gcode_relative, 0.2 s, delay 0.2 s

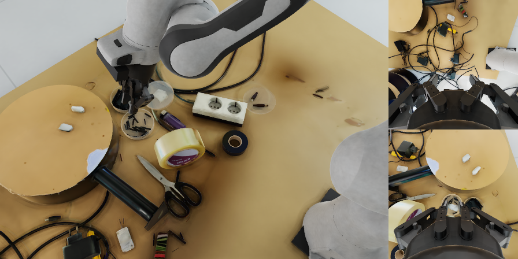R 552 -200 112, 8 36 -93, 97 -23 0, 27. L 329 319 312, 0 0 -100, -100 -1 0, 85. Camera 151 0 750, 32 -35 -88, -74 -67 -1

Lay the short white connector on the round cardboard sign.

T1 G91 G1 X9.2 Y27.4 Z2.3 A-0.1 B0.4 C-3.3 S0.2
